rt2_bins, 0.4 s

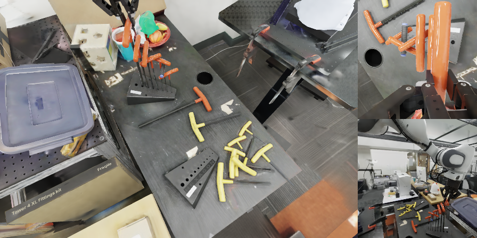R 573 -331 325, -9 21 -97, 71 -67 -21, 20. Camera 808 145 706, -30 -33 -89, -74 67 0

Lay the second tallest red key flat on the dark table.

0 128 128 128 128 128 128 254
